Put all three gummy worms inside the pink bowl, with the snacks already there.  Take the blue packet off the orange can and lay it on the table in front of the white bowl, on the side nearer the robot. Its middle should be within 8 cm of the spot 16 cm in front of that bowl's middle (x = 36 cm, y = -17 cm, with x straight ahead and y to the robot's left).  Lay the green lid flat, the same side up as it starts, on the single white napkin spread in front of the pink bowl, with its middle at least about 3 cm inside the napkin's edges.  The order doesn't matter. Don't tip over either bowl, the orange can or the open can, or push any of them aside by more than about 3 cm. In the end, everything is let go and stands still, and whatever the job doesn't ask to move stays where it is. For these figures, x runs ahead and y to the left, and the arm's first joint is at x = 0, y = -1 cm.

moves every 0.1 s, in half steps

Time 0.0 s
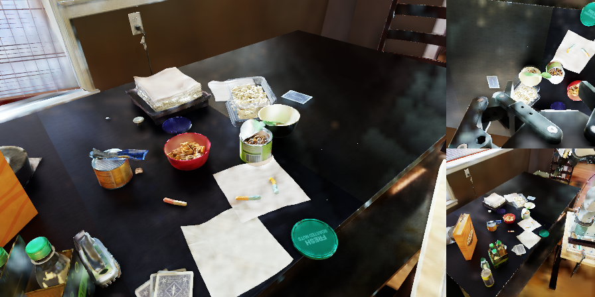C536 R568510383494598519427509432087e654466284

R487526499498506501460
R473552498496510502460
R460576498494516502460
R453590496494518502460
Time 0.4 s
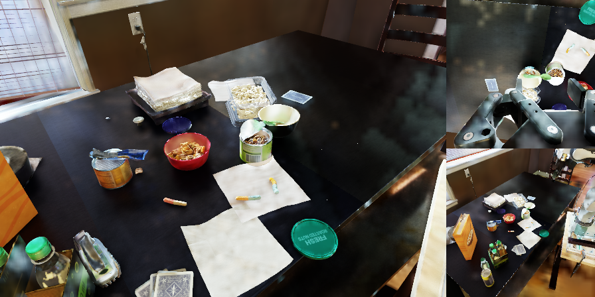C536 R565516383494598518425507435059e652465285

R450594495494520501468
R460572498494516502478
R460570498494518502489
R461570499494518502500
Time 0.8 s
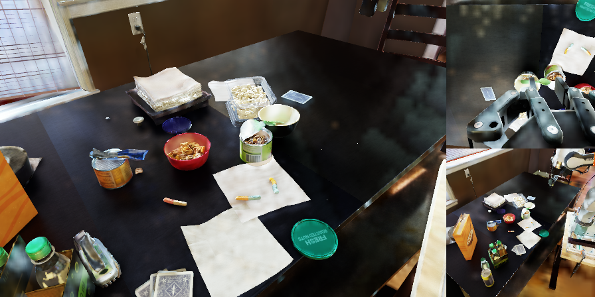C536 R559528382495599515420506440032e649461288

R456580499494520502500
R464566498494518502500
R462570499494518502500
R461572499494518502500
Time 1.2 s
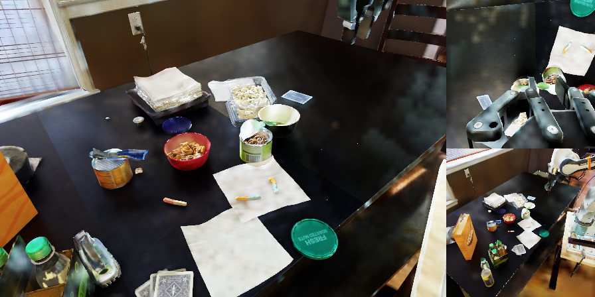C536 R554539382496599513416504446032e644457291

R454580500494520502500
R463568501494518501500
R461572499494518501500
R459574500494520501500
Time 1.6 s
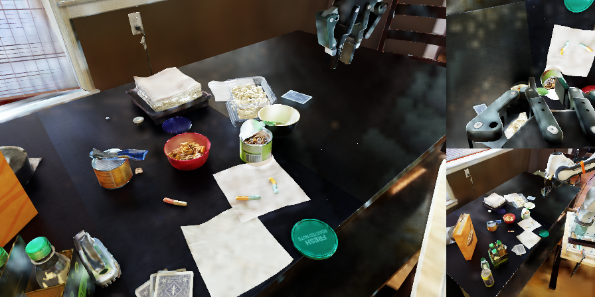C536 R549550381497599511412502453032e638453296

R454582500494520501500
R462570499494518501500
R461572499494518501500
R459576500494520501500
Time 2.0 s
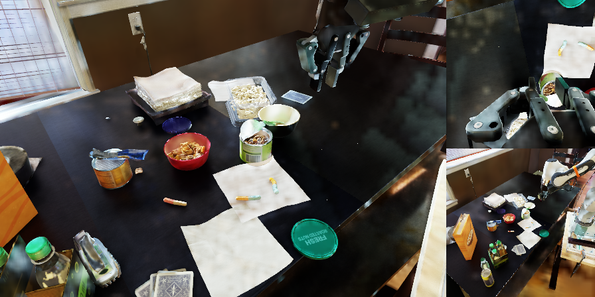C536 R543561381498600509409501459032e629449303

R454584500494520501500
R461570499494518501500
R461574499494518501500
R457576501494520501500
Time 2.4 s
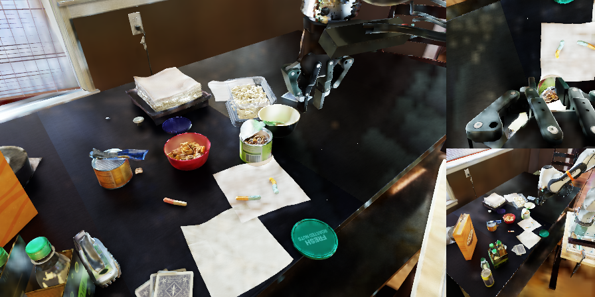C536 R539572381498600507406501466032e620447311

R451582502494520501500
R455568502494516501500
R453570503494518501500
R450574506493518499500
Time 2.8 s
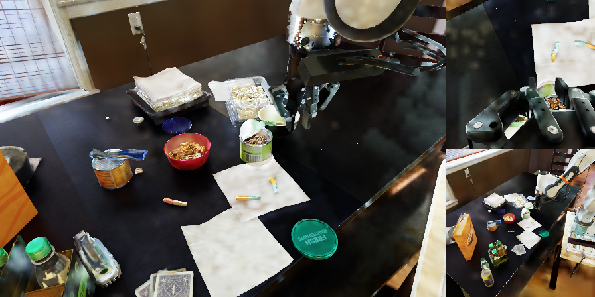C536 R534583380498600505403499474032e611446320

R449578507495520498500
R455568506495516498500
R457564507495514498500
R460556508497514499500
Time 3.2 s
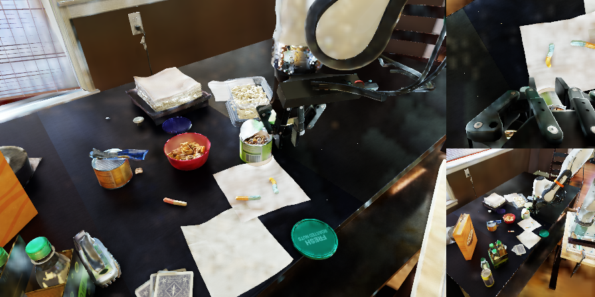C536 R529593379499600502402500481032e601448330

R463548509497512499500
R468542507497510499500
R472534506497508499500
R475528507500508500500
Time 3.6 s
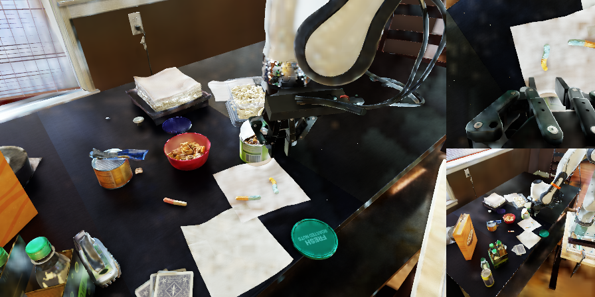C536 R526599379500600500401500485032e596450337

R477522508500508500500
R481520506500506500500
R481518506500506500500
R481518506
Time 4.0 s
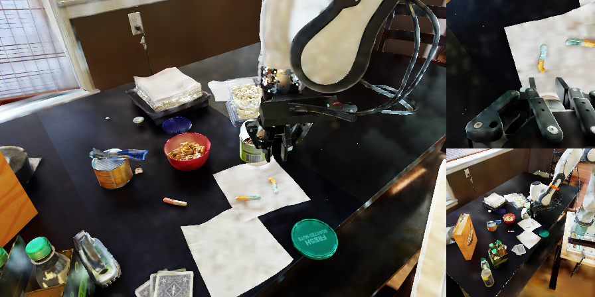C536 R524602379500600500401500488032e593451340

R483514507
R487508506
R490504507
R492500506
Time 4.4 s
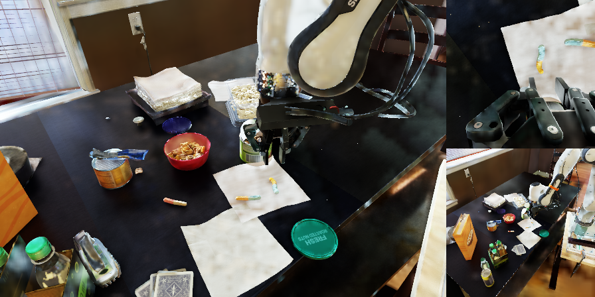C536 R523603379500600499401500488032e592452342

R492500506
R492498506
R493500505
R495500504
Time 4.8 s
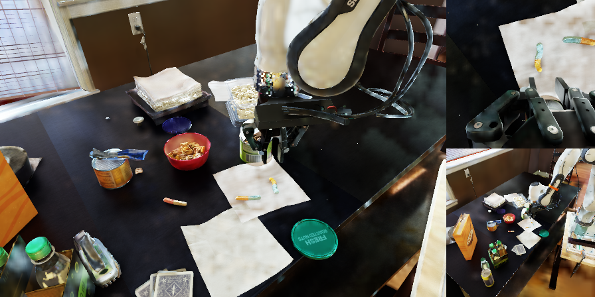C536 R522603380500600500401500489032e591452342

hold
hold
hold
hold
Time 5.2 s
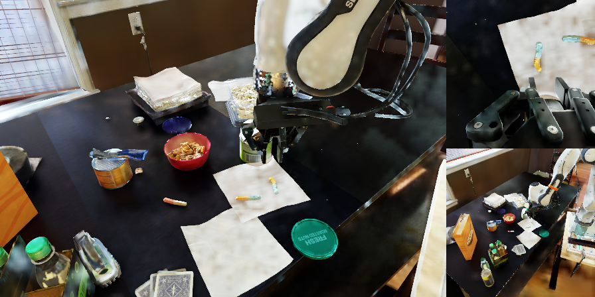C536 R522603380500600500401500489032e591453342

hold
R502522490
R506544484500502500500
R506544482
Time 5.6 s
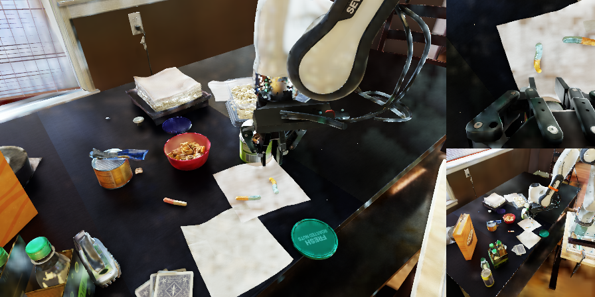C536 R522606379500600501401500489032e590453343

R508552479
R509548481
R510544483
R510538483
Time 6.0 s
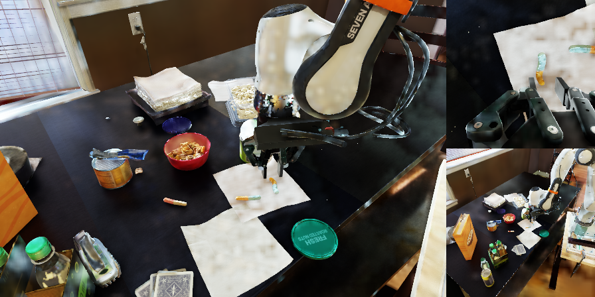C536 R522613377500600500401500490032e585456347

R508530483
R507524486
R508520488
R506518489
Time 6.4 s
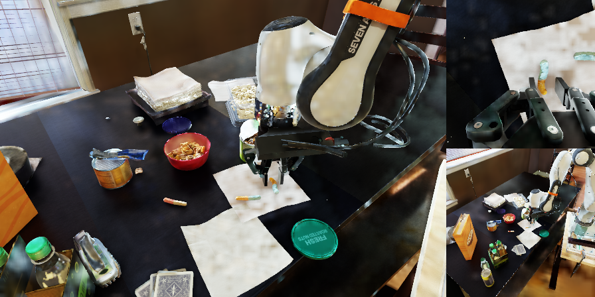C536 R523617376500600500401500490032e582458349

R506518489
R506516489
R507512491
R506506493
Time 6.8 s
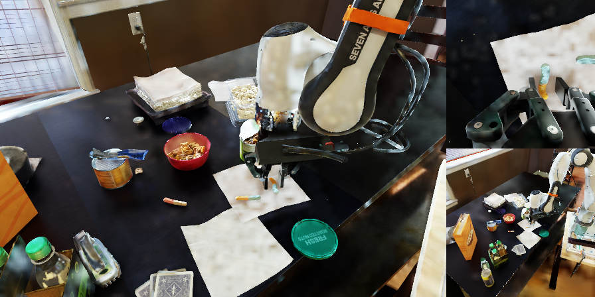C536 R523619375500600501401500490032e581459349

R506506493
R508506492
R508506492
R508506492
R508506492
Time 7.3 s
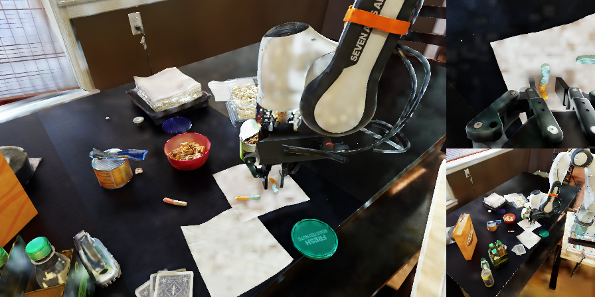C536 R523619375500600501401500490032e581459349

R508506492
R508506492
R508506492
R508506492
R508506492
R508506492
R508502492
R508498492
R508498492497502499468
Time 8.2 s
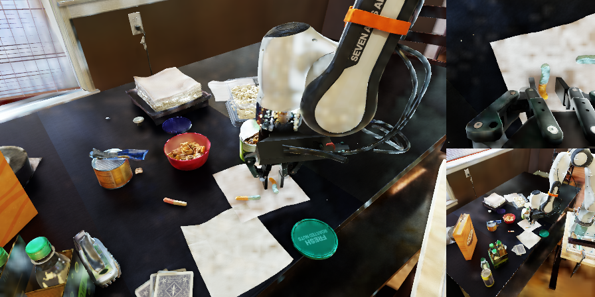C536 R523619375499600501401499490031e581459349

R508498492497502499468
R509500492497502499471
R509500492497502499481
R509500492497500499489
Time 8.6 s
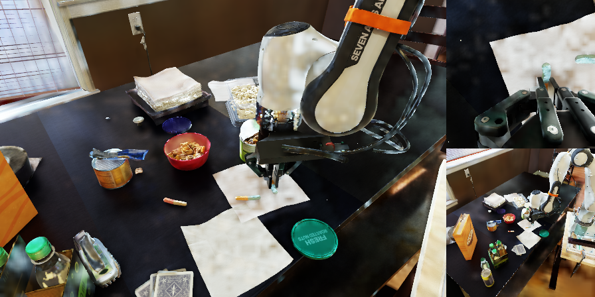C536 R523618375499600501401499490010e581459349

R509500492497500499490
R509500492497500499490
R508500492
R508500494
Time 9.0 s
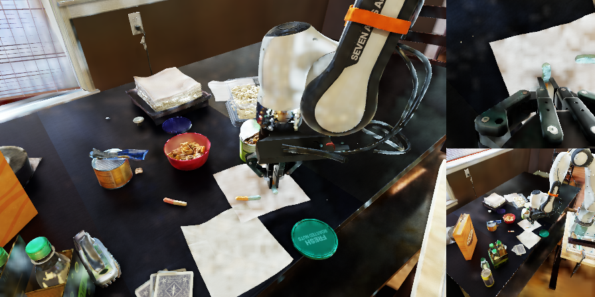C536 R523618375499600500400499491009e581459349

R508500494
R507500495
R507500495
R507500495
R507500495
R507500495
R507500495
R507500495
R507500495
R507500495
R507500495
R507500495
R507500495
R507500495
R505500496
R506474498
R506448498
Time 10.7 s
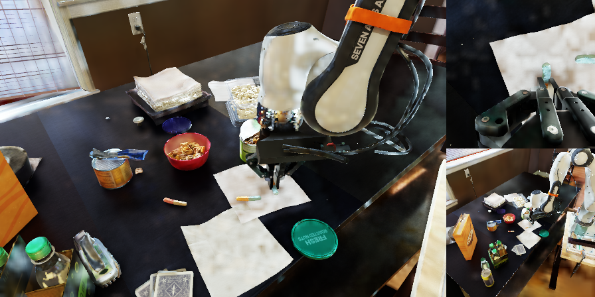C536 R523618374499600499400499492009e582458349

R485412511501486497491
R463378531504474498491
R439386550504466500491
R422406562504464500491
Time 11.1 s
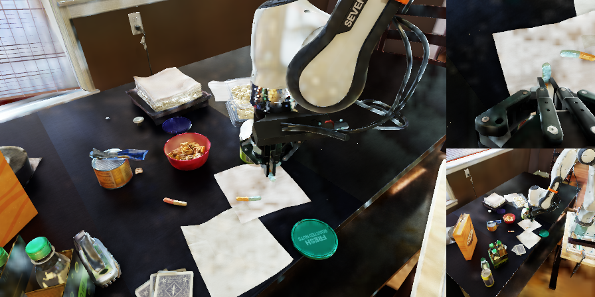C536 R519607376500600499402500482009e587455345

R413436566503464501491
R407464568503464501491
R403480568500464500491
R397492570500464500491
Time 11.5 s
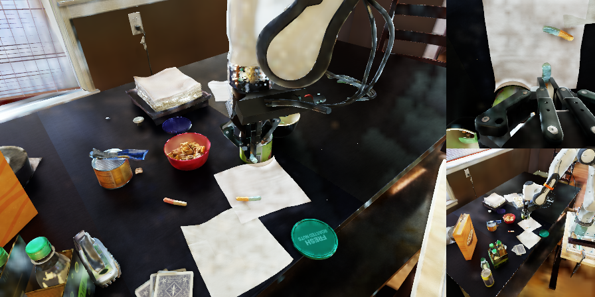C536 R509601383500600500406500466009e586455346

R420498558499474498491
R418498561500472500491
R415496565502470499491
R404492571502466499491
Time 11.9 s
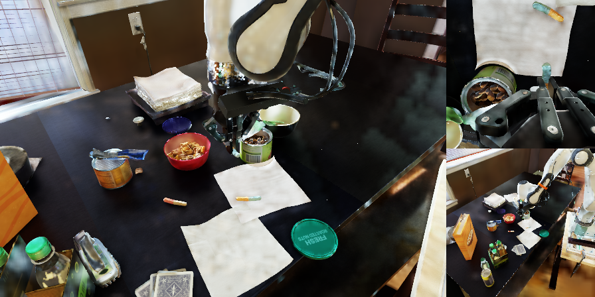C536 R499601389499600499411499455009e581460351

R424492561504474498491
R420494562502472499491
R416494564504470498491
R414492567504468498491
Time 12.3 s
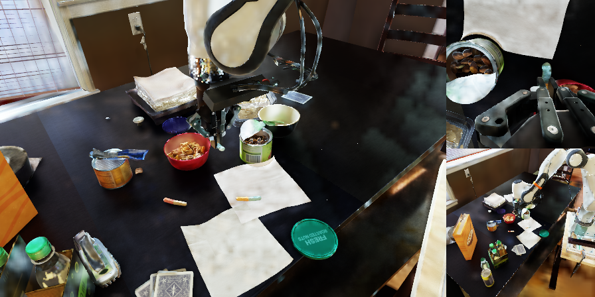C536 R489601394499600499417499445009e577465356

R422492562504474498491
R434506554504478498491
R446516547504480498491
R455522541504482498491
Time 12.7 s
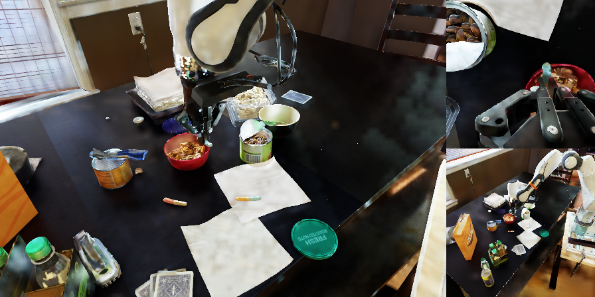C536 R482603399499600498422498438009e573470360

R459520537504484498491
R465514535504486498491
R467508534506488498491
R468504533506488499491
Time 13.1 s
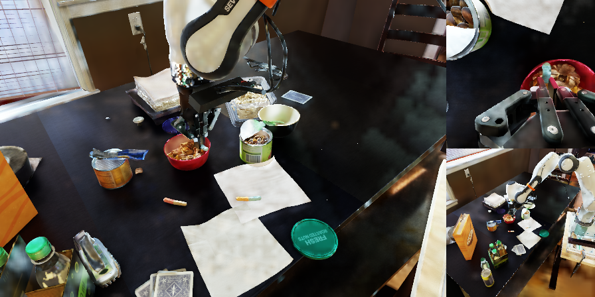C536 R479607400499600497424498435009e570474363

R470502532506488499491
R472504532506488499491
R474502531506490499491
R478498529506492498491
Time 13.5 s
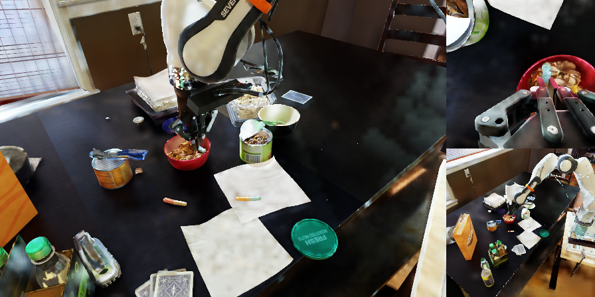C536 R478609401499600497426498433009e569476364

R481494528506494498491
R483490527506494499491
R485488526506494499491
R485488526508494499491
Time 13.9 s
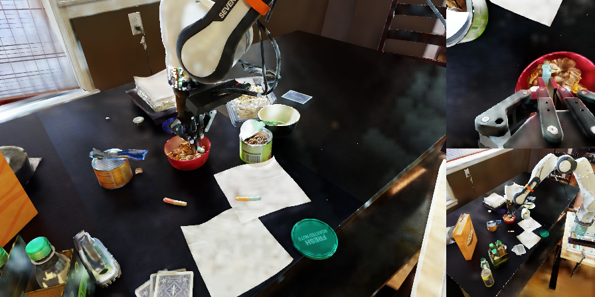C536 R477608402499600498427498432009e568477364

R488490523506494498491
R492496517
R495500509
R500502504
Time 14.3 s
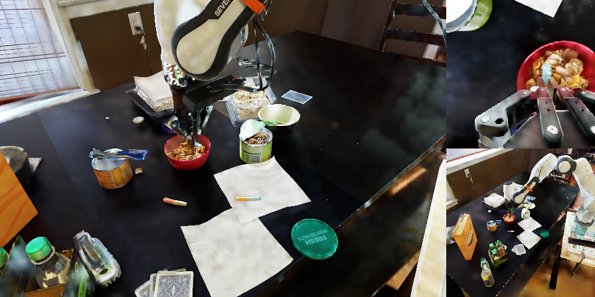C536 R475607405500600500428500430009e567477364

hold
hold
hold
hold
hold
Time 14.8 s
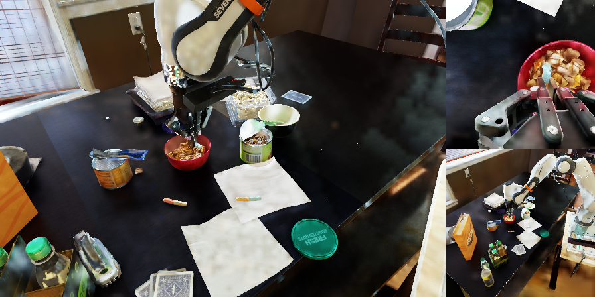C536 R475608405500600500428500430009e567478364

R502498499500502500515
R502498499500502500515
R502498499500502500515
R502498499500502500506
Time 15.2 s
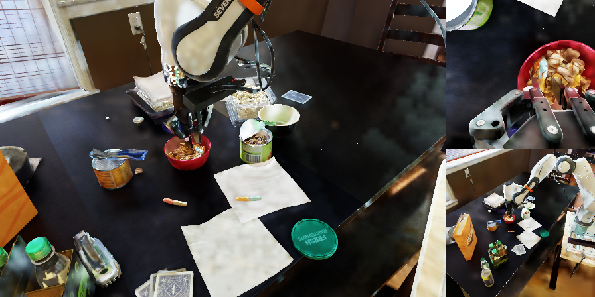C536 R475608405500600500428500430024e567478364

hold
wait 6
R505474491500496500500
R510452487500492500500
R525448461500480500508
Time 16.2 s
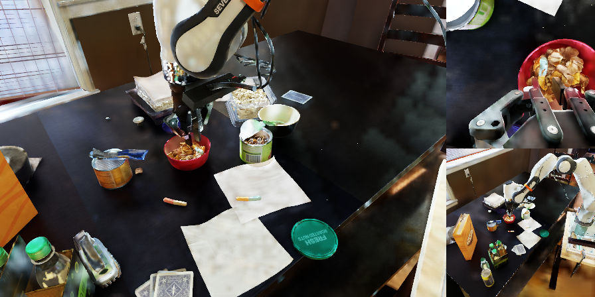C536 R475605405500600501429501430025e568476363

R542452436500470500508
R553464425498466501506
R562478417498462501500
R566486415499458503500
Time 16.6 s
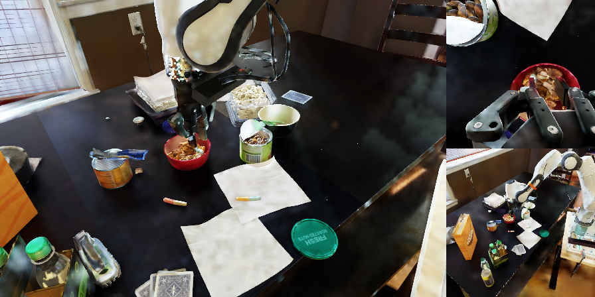C536 R480600395502600500439501420032e572469359

R562492421500460504500
R564492420500460504500
R563490419500458504500
R559490425500460504500
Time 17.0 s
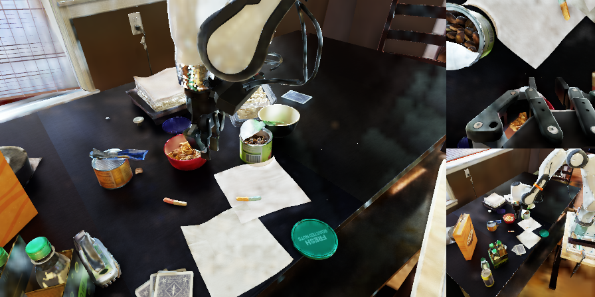C536 R488600383502600500454501411032e577463354

R560490422501458506500
R557490425501460506500
R553490431501462506500
R543490447501470506500
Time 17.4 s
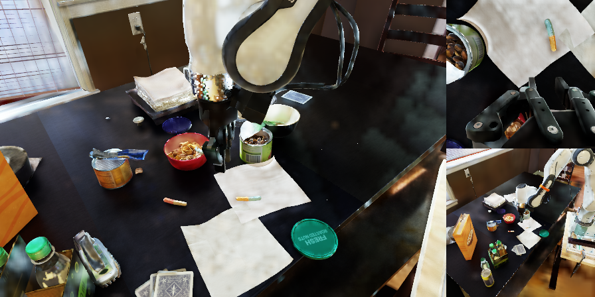C536 R496600373502600500470501405032e581459349

R532500462501474506500
R523510473501476506500
R517518478498478505500
R512520482498478505500
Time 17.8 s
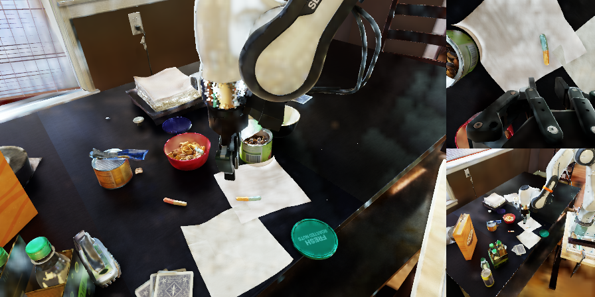C536 R500602368503600500479500402032e583457347

R506518484501480506500
R501518487501482506500
R501518487501482506500
R499518487498482505500
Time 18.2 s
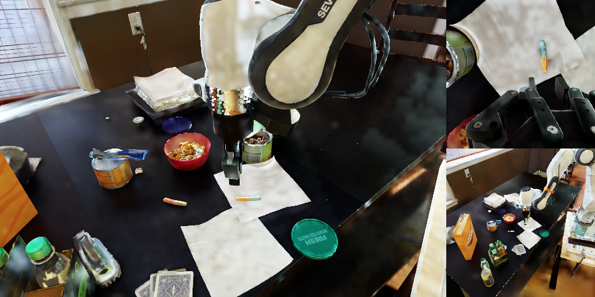C536 R502604367503600500484501401032e583457347

R496520486498484505500
R493516490498486505500
R492512491499490507500
R491510493499490507500
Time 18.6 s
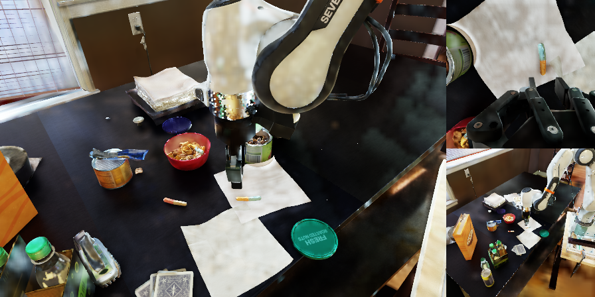C536 R502605366503600500487500401032e582458348

R489508496501492506500
R489506496500492504500
R489506496500492504500
R491506495498494505500
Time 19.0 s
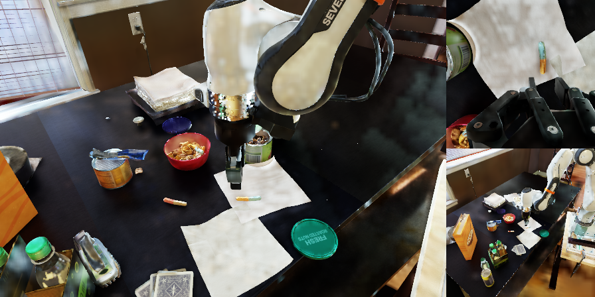C536 R502606366501600501489501401032e582458348

R494504496499496503500
R497502497
hold
hold
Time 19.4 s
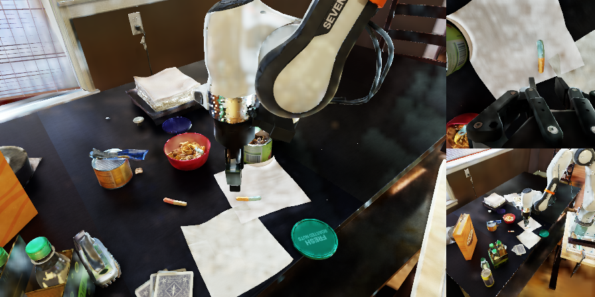C536 R501606365500600500491500400032e582458348

hold
hold
hold
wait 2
R509516501500496500500
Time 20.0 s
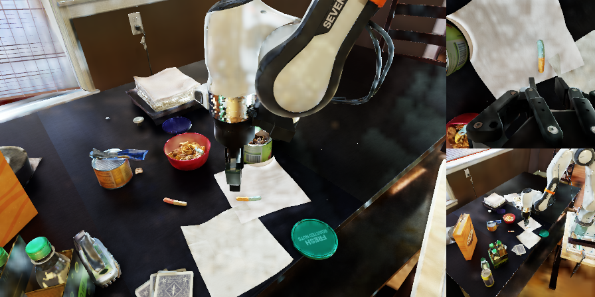C536 R501606365500600500491500400032e582458349

R520532500500492500500
R520532500500494500500
R524540501
R522538501498498501500
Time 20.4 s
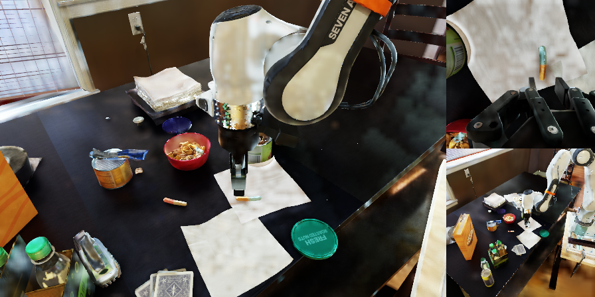C536 R503610365500600500494500400032e581460350

R522536501
R520532500500498500500
R517528499
R514524498
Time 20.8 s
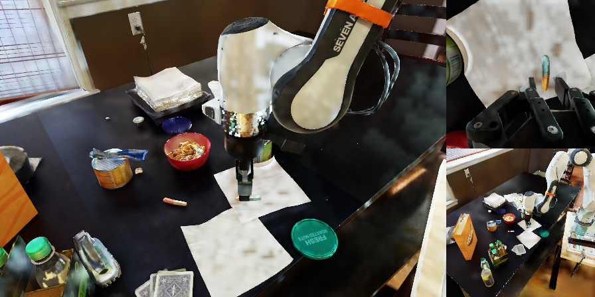C536 R506614365500600499496499400032e580461353

R514522496
R514522496
R514520496
R510516498
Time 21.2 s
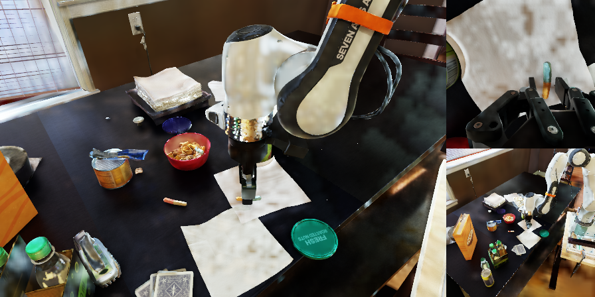C536 R507617365500600499497499400032e579462354

R507510497
R503506497
R503504497
R503502497
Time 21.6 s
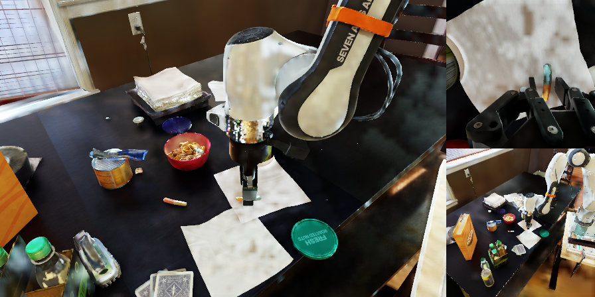C536 R508618365500600499497499400032e578463354

R504502498
R504502498
hold
hold
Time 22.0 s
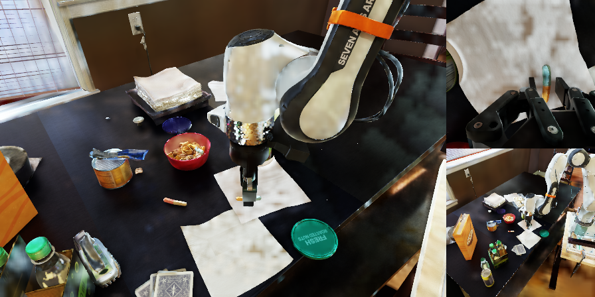C536 R508618365500600500495500400032e578463353

hold
hold
hold
R500498500500498500468
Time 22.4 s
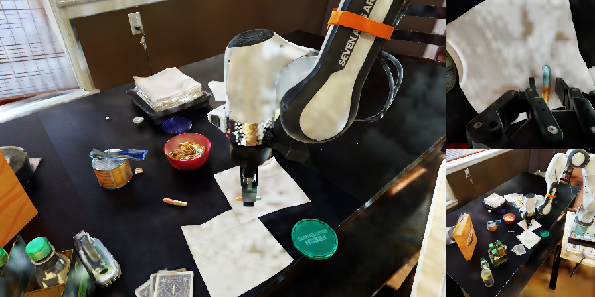C536 R508618365500600500495500400031e578463353

R500498500500498500468
R502498499500498500471
R503498501500498500481
R504500500500498500490
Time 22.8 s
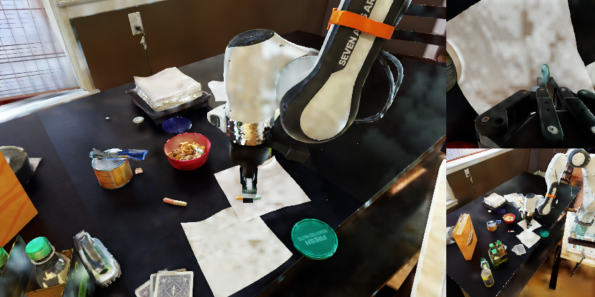C536 R508618365500600500495500400009e578463353

R503498501500498500491
R503498501500498500491
hold
hold
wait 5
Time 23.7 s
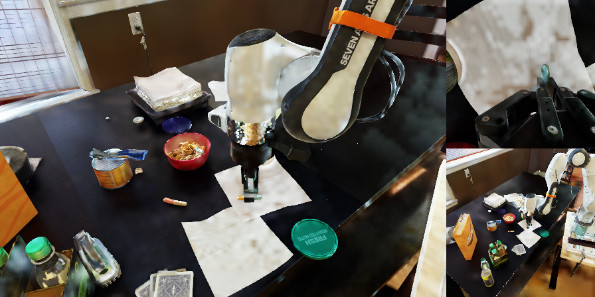C536 R508618365500600500496500400009e578462353

hold
hold
hold
R493474503500506500492
R488448507500508500492
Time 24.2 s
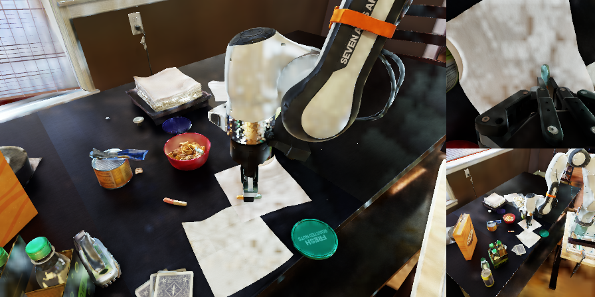C536 R508617365499600500496500400009e579462353

R469438524500518500492
R455438541499524498492
R441446551498530496492
R449466539498524496492
